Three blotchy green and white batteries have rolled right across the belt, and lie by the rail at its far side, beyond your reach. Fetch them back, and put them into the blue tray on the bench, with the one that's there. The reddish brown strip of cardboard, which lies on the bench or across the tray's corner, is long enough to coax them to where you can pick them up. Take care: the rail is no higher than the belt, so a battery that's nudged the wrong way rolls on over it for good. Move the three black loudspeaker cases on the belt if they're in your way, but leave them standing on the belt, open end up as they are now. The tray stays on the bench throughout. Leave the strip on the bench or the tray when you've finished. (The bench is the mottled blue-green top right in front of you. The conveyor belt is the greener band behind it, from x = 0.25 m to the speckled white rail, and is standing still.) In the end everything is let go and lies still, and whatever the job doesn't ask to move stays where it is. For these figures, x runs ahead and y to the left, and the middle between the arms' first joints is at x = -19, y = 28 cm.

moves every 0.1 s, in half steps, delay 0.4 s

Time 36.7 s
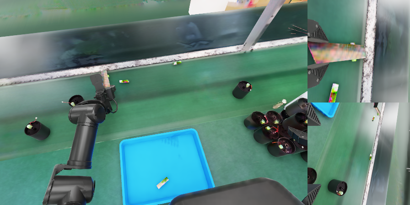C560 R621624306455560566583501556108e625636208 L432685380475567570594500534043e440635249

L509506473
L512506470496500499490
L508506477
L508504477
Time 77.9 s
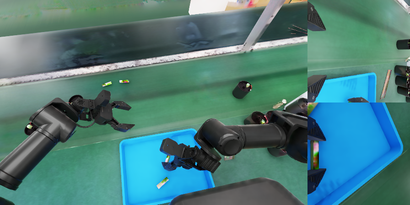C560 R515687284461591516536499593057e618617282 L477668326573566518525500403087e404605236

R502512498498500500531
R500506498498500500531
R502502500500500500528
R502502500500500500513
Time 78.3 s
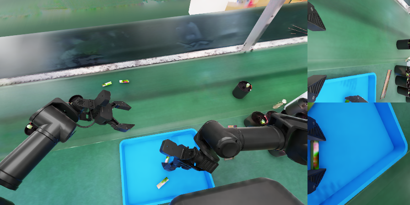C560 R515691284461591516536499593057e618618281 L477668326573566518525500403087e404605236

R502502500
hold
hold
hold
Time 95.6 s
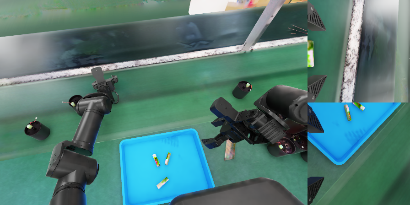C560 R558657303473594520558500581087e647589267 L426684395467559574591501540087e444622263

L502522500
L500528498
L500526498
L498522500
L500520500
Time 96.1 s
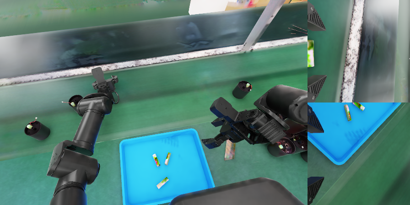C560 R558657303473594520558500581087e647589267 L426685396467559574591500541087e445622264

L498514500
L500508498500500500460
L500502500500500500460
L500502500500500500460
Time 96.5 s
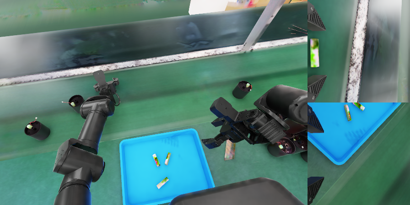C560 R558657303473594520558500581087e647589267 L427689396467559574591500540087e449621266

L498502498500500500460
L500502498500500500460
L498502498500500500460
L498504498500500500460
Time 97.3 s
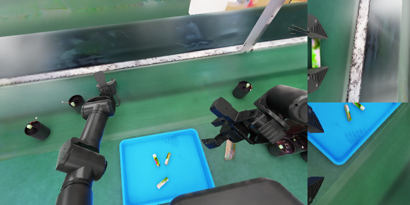C560 R558657303473594520558500581087e647589267 L427691396467559574591500540058e450621266

L502468500
L502480500
L502492500
hold
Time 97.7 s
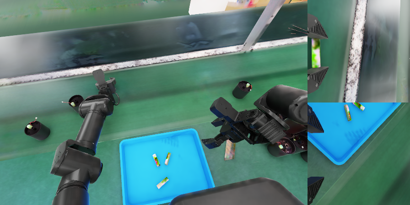C560 R558657303473594520558500581087e647589267 L426687395467559574591501541058e446622264

hold
hold
hold
L504496501e498498502
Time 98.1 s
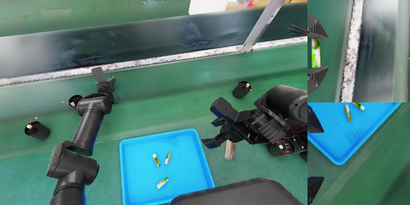C560 R558657303473594520558500581087e647589267 L427683396467559574592500540058e444622263

L516488503498504498490e494496501
L533474508498510498490e488492500
L553458510497514495490e480488498
L573452501494520497490e474486497
L593448493494526497490e469484494
L610452476490532498490e463482493
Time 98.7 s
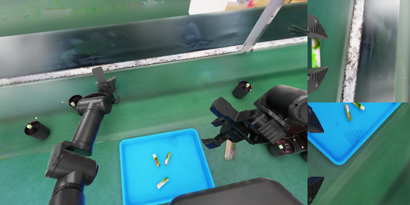C560 R558657303473594520558500581087e647589267 L429683395469560574592500539058e443622263

L627460455486538499490e461478493
L638468428483542503490e459476490
L637482398478546506490e457476488
L637496367476552510490e458476486
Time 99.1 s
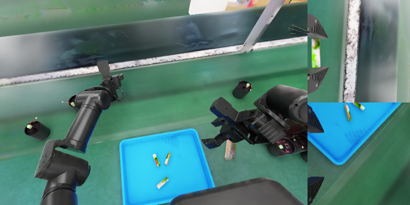C560 R558657303473594520558500581087e647589267 L441676395480564574596498528058e438620262

L624506340475556514490e456474484
L608516315472558517490e459474482
L585522296470558519490e461474480
L562522288470558519490e463476479
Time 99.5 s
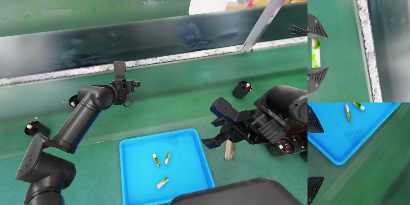C560 R558657303473594520558500581087e647589267 L471671376503576565600500495058e429615260

L536522289472556517490e465478479
L518518298474552518490e468478478
L501512313477546516490e473480481
L492506336481542515490e477484481
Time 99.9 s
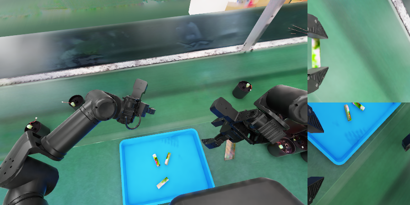C560 R558657303473594520558500581087e647589267 L491675337516589543590505456058e421610256

L484504367484534511490e481486484
L486500402488526508490e486490489
L488498445493514505490e491494492
L496500479498506502490e496496497
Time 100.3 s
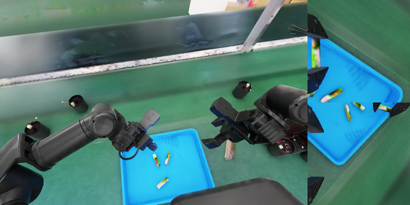C560 R558657303473594520558500581087e647589267 L494678297517597519568503427058e415606252

hold
hold
hold
hold
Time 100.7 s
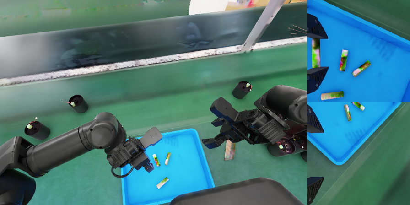C560 R558657303473594520558500581087e647589267 L492678279514599509556500417058e412604250

L500512502
L500524500
L501530496
L503530496e498494500
L502530498e497488504
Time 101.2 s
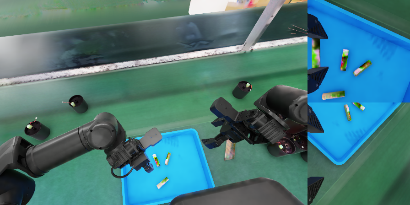C560 R558657303473594520558500581087e647589267 L492679279514599510556500417058e412604250

L496528497
L498528498
L501528496
L501526496
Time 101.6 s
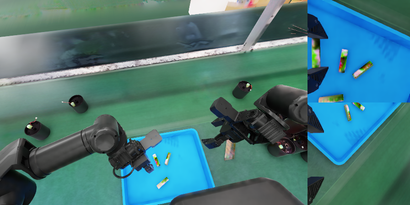C560 R558657303473594520558500581087e647589267 L492684280515598510556500417058e412606249

L503522496e499492504
L503520496e499488506
L498516500
L500508498500500500531
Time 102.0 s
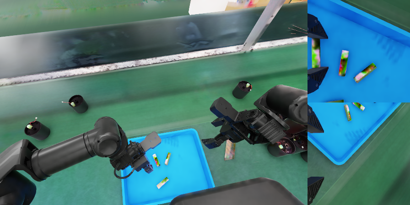C560 R558657303473594520558500581087e647589267 L492690280514599510556501417058e412606248

L502502500500500500531
L502502498500500500528
L500502498500500500515
L501502496500500500505
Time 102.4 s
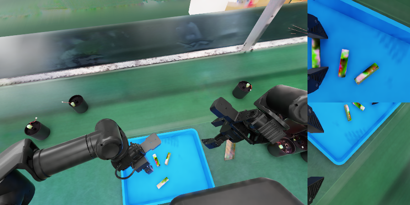C560 R558657303473594520558500581087e647589267 L492693279514599510556500417058e412605249

hold
hold
hold
hold
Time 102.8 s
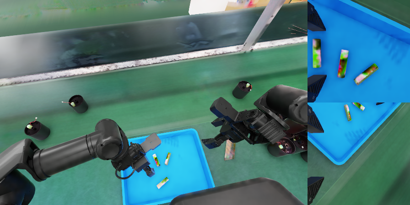C560 R558657303473594520558500581087e647589267 L492693280514598510556500417087e412606249

L500488500
L500476500
L499468506
L499466508e496468511
L499468506e496466511
L497480506
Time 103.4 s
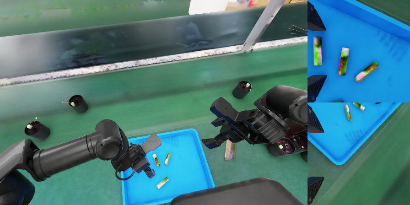C560 R558657303473594520558500581087e647589267 L492692278514599509556500417087e412605249

L497494504
L500498502
L500498502
hold
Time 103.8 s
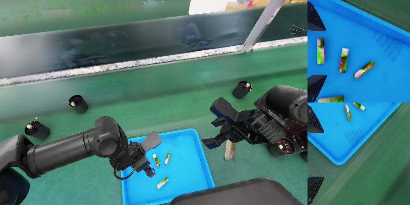C560 R558657303473594520558500581087e647589267 L492686279514599510556500417087e411600250

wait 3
L495492505500498498500e493498493
L479472512501492494500e477490471
L457446522504482489500e456482443
L436426525507478485500e443472416
L420414524509476485500e440466399
L413410520512476490500e449462395
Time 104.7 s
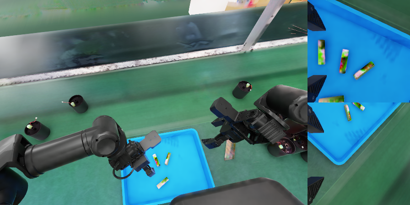C560 R558657303473594520558500581087e647589267 L491684280515598510557500418087e409599248

L417416511513480494500e460462399
L430434503511486498500e473466416
L453460499508490500500e486478444
L480482500504496501500e495490475
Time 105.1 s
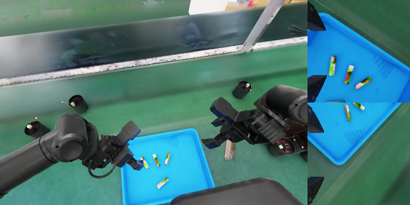C560 R558657303473594520558500581087e647589267 L478670284522596517569497428087e399594233

L496496497
hold
hold
hold
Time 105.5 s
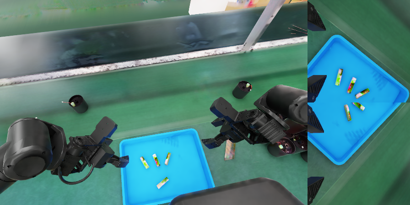C560 R558657303473594520558500581087e647589267 L466658285522594526575500434087e394588218

hold
hold
hold
hold
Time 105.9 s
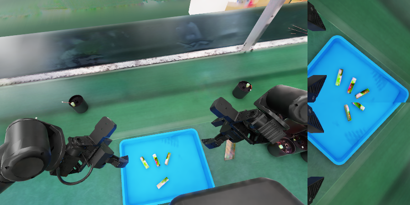C560 R558657303473594520558500581087e647589267 L466658285522594526575500434087e394587217

hold
hold
hold
hold
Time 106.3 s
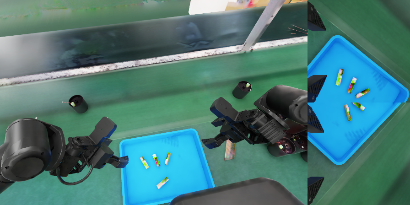C560 R558657303473594520558500581087e647589267 L466658284522594526575500434087e394587217

hold
hold
hold
hold
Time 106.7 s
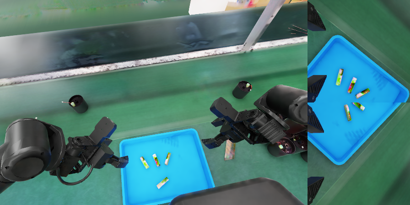C560 R558657303473594520558500581087e647589267 L466658284522594525575500434087e394587217

done
